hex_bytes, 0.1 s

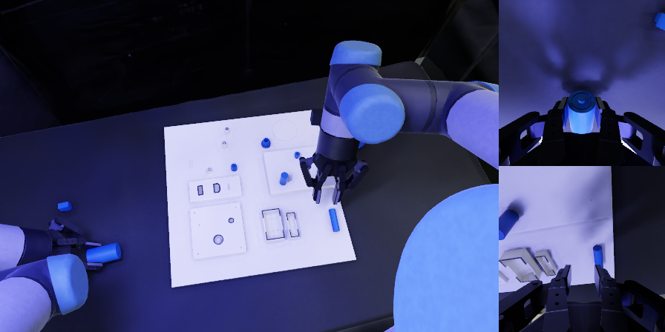R 168 674 268, -3 87 -49, 100 0 -5, 29. L -307 711 150, 48 87 12, -25 1 97, 31. Camera 748, 1 90 44, 100 -1 0

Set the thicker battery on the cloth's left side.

81783581B7D27FF7ADA81800800800800800800FFF
